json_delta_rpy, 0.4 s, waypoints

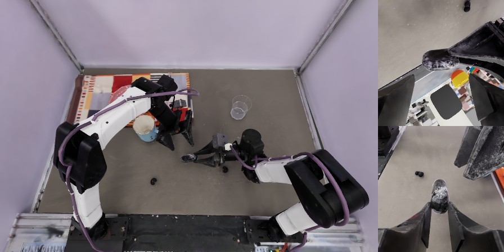R 231 -33 116, -4 100 -7, 100 4 5, 25. L 269 21 146, -27 -52 -81, 0 -84 54, 81. Camera 12 -10 801, 45 1 -89, 1 -100 0

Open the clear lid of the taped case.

{"right": {"position": {"x": -0.8, "y": 0.1, "z": -0.6}, "rotation": {"roll": 0.0, "pitch": 0.2, "yaw": 0.2}, "grip": 0.11}, "left": {"position": {"x": 4.1, "y": 6.3, "z": 16.0}, "rotation": {"roll": -0.6, "pitch": -0.4, "yaw": -1.0}, "grip": 0.93}}
